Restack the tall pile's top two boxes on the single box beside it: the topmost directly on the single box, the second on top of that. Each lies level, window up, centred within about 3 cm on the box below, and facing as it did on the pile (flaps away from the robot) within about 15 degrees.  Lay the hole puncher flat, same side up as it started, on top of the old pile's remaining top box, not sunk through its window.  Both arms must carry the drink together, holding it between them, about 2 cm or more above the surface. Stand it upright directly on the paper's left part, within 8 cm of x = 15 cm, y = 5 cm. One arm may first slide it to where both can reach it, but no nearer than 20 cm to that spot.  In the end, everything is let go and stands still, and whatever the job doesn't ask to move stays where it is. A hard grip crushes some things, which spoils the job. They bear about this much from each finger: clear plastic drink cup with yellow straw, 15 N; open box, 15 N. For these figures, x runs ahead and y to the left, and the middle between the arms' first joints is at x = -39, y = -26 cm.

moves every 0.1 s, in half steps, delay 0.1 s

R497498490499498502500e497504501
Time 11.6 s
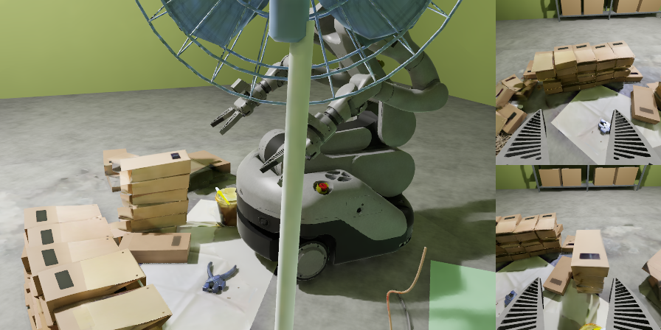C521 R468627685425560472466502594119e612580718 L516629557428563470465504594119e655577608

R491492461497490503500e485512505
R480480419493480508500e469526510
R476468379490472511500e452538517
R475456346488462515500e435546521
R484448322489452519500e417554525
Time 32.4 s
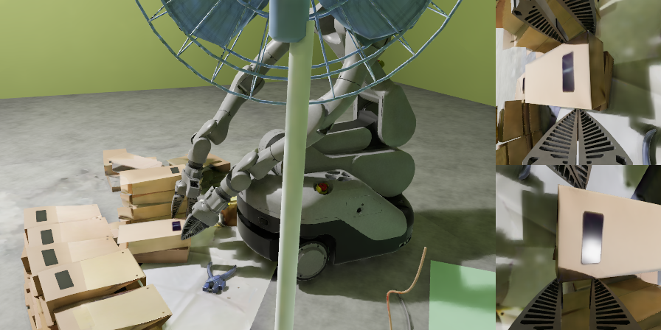C521 R432714655471596504407473477049e510586697 L439713617436576511577562514000e549586586

R499502504 L504504499
hold
hold
hold
hold
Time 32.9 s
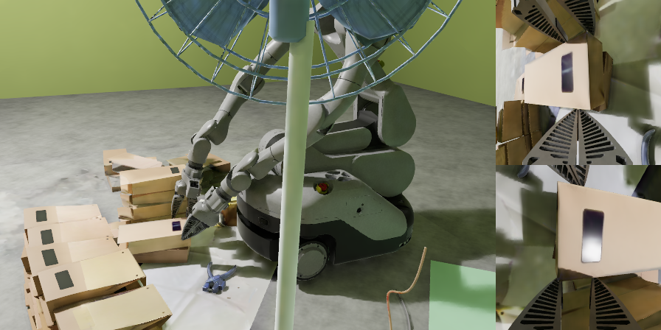C521 R432714656471596504407473477049e510586697 L439713617437577511577562514000e550586585

R500496500 L501498496
R499494502 L502496494
R500482506 L502486490
R499474508 L502476490
R495472507 L502474490
R491470507 L502476490
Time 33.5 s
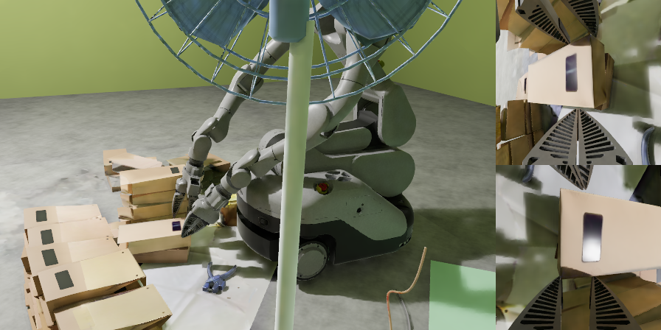C521 R433710655472596503406473477049e509586701 L440709617437577512577562514000e553587581

R492468505 L502474490
R492466505 L502470490
R494468506 L502472490
R493468508 L501472492
R494468506 L501472496
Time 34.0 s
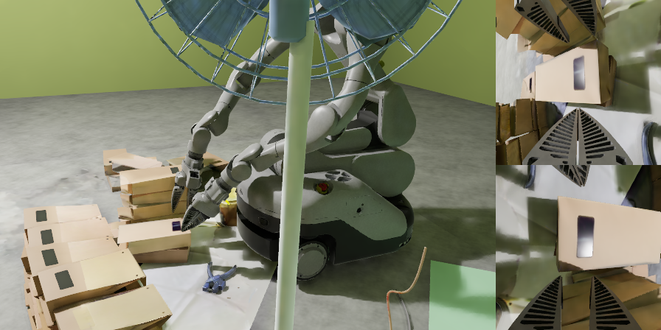C521 R433703655472596503406473478049e506584706 L440702616437577512577562514000e557588575

R494468506499502502500 L501470496500502500500
R494470506 L501470496
R495468507 L502470494
R495468502 L503470497500498500500
R494468504 L501472496
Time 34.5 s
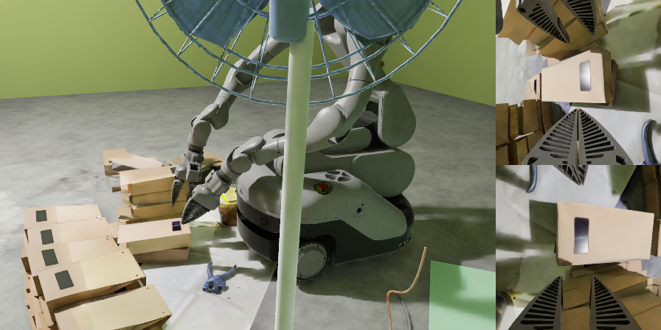C521 R433696655472596503406473479049e504582711 L441694616437577513578561514000e560587571

R494468504501500503500 L501472498
R495468507 L501470496499500497500
R496468505499500504500 L502470494
R495468507 L496466492
R494468506 L496466492
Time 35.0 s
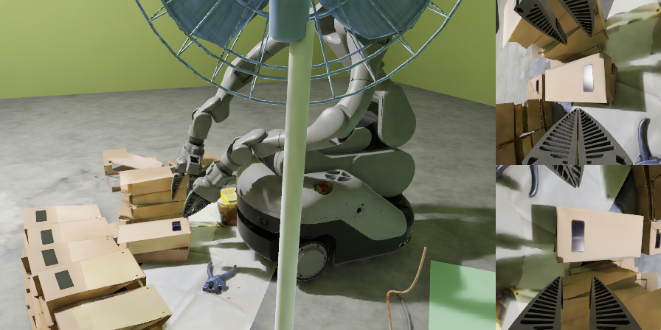C521 R433689655471596502406472479049e502579715 L442688616439578513579560515000e562587568

R494466504501498503500 L498466493500498500500
R492464504 L498468493
R496466505 L500468494
R494472506499500502500 L498474493
R495474507 L498474495
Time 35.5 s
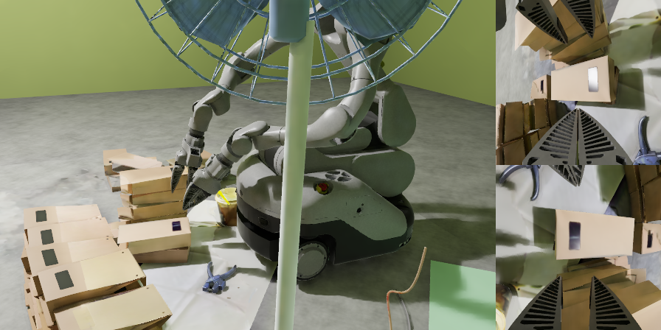C521 R433682655470595501407471478049e500576719 L442680616439578513579559515000e563586565

R495470509499498502500 L499470496500498500500
R495466507 L499466497
R495466509 L499466497
R495468509499500504500e500494517 L499468497500500500500
R495468509e501496520 L498466495
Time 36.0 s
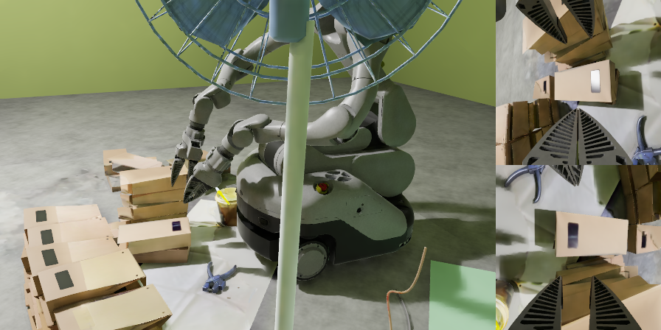C521 R433675656469595499407470477049e498574723 L444674617440579514580558516000e564585563

R500472511 L496464494
R501480509 L495472496500498500500
R492474510499498502500 L494474500
R493472514 L494472504
R492468516499498504500 L495466509502500501500
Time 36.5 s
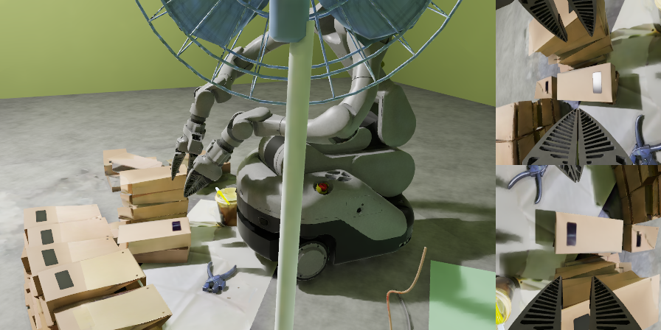C521 R434669658469595498408470477049e498572727 L444668617440579514580558517000e564584562

R493468514 L496468511
R492470516 L495470507
R489472519499500504500 L494474511
R487474523e511496529 L494476517500498500500
R490478526499498502500 L494476521
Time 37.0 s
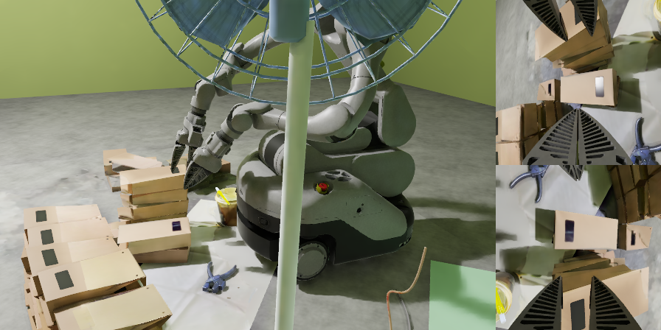C521 R432662661467594496409467477049e498569732 L444662620441579514580557518000e562584562

R502488529498496499500 L493476521
R499488521 L495482515500500500500
R498494523 L493486519
R497494525 L492488523502498501500
R495494530499498502500 L492488527
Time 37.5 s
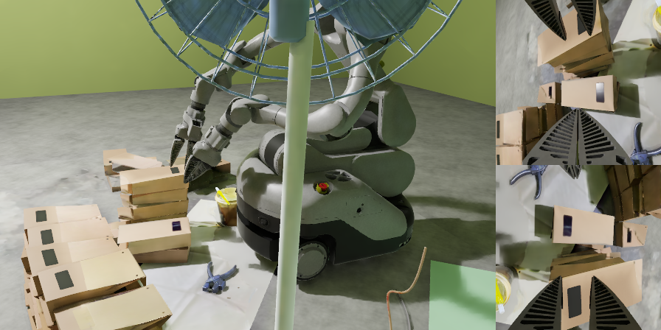C521 R431660667467594495409467476049e501567739 L443658626441580515581556520000e559583565

R495494530 L493490525
R497494533497498501500 L493490525501500498500
R497496520 L495492515
R498502523 L492494516
R497502525 L494498523
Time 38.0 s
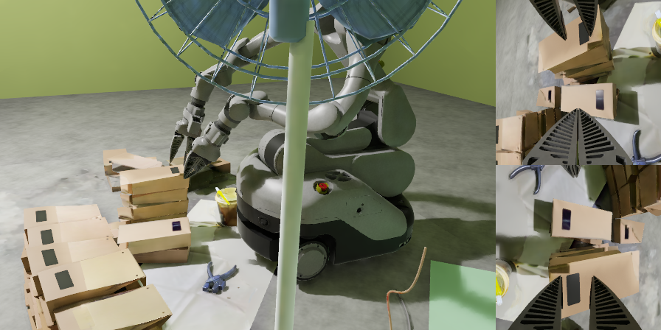C521 R430659673466594493410465475049e503565745 L442657631442580516581555520000e556584569

R495500532499498502500 L492496527
R495500532 L490496526500498500500
R497504533 L490498526
R495502532498498499500 L492496527502500501500
R495502532 L492496527
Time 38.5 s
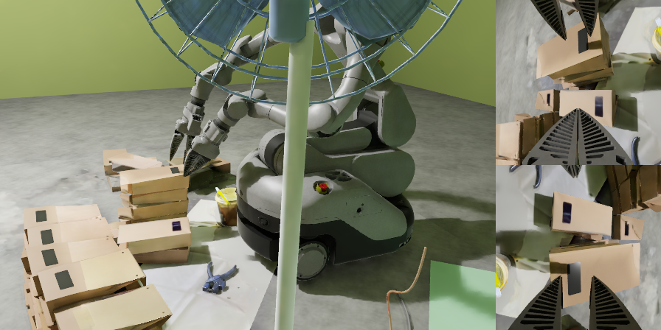C521 R429658679465593491410464475049e506563750 L441657638443580516581554521000e553584573

R497502526 L493496519
R497504525499500502500 L493500519500498500500
R495504526 L490500522
R497506531 L490500526
R495506532500498500500 L489498526
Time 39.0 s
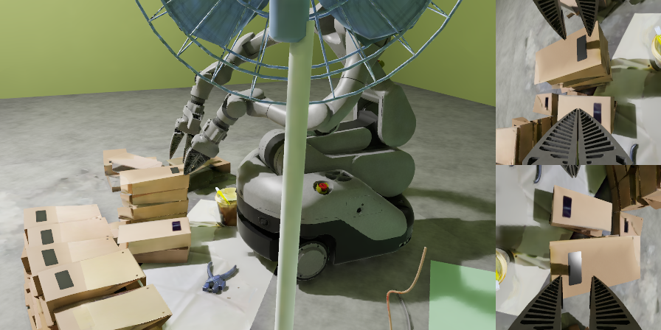C521 R427659686465593490410463475049e509560755 L441658644443581517582553522000e550584578

R492506533 L489500526500500500500
R494506534499498502500e520496520 L489500526
R493506531e521496518 L490500526
R503514533 L494500523502498501500
R499508527 L493500521
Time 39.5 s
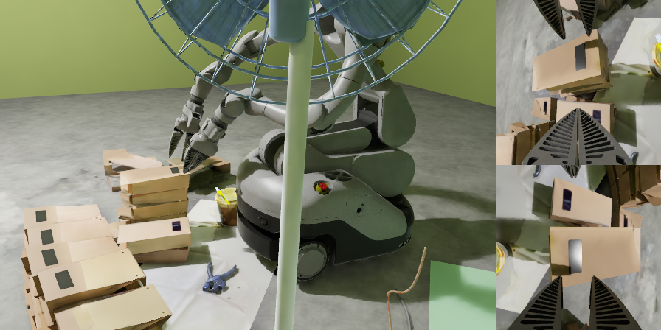C521 R426660693464593489411462474049e513558759 L439659650443581517582553523000e548584583

R496504524498498499500 L495502519
R496506522 L495504519
R496506522 L498504518
R496504518 L496504516
R496502518 L497502514
